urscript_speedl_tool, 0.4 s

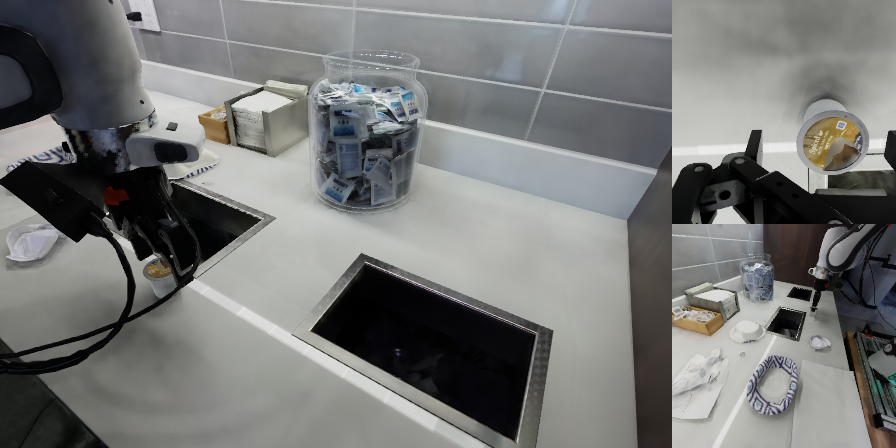R -230 347 352, 0 100 -2, -82 2 57, 87. Camera 389, 1 60 80, 100 -1 0

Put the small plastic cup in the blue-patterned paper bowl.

speedl(in_tool([-0.002, 0.000, 0.028, 0.00, -0.02, 0.00]), a=5)
rq_move(1)
